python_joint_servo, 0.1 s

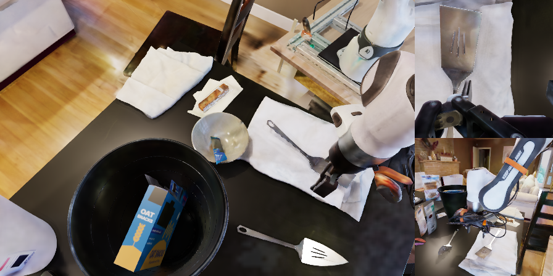R joints 31 9 -12 -143 -4 153 99, 457 151 101, 4 -4 -100, 97 25 3, 88. Camera 816 124 737, -30 -34 -89, -74 67 0
arm.servo_j([0.542, 0.159, -0.207, -2.489, -0.064, 2.668, 1.731])
arm.gripper.move(0.088)

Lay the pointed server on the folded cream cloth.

arm.servo_j([0.591, 0.272, -0.203, -2.329, -0.135, 2.587, 1.796])
